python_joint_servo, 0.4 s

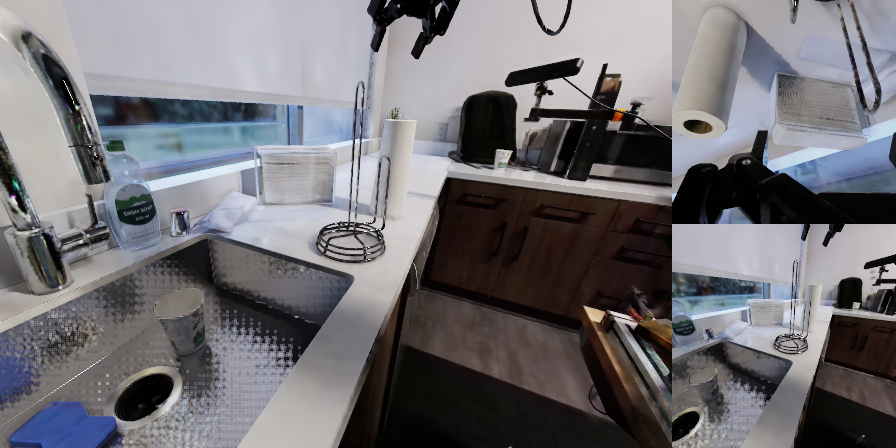R joints -39 -17 33 -115 -11 131 39, 603 -73 398, 46 -33 -83, 59 81 1, 87. Camera 421 481 299, 42 -82 -39, -88 -47 4
arm.servo_j([-0.674, -0.294, 0.582, -2.015, -0.190, 2.288, 0.673])
arm.gripper.move(0.087)

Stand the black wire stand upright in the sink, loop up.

arm.servo_j([-0.686, -0.241, 0.669, -1.897, -0.247, 2.155, 0.795])
arm.gripper.move(0.088)
